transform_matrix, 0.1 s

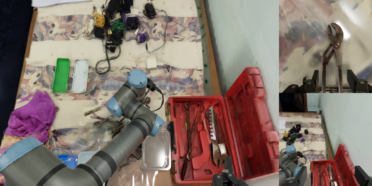R 256 -225 727, 81 -18 -56, -14 -98 11, 88. L 626 -17 45, 0 0 -100, -64 -76 0, 56. Camera 195 -25 1153, 42 -1 -91, -1 -100 0
right matrix: 0.569 -0.144 0.810 0.256 0.010 -0.983 -0.182 -0.225 0.822 0.112 -0.558 0.727; gripper: 0.088
left matrix: 0.765 -0.644 0.002 0.626 -0.644 -0.765 0.000 -0.017 0.002 -0.001 -1.000 0.045; gripper: 0.056

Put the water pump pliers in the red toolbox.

left matrix: 0.765 -0.643 0.000 0.627 -0.643 -0.765 0.001 -0.019 -0.001 0.000 -1.000 0.020
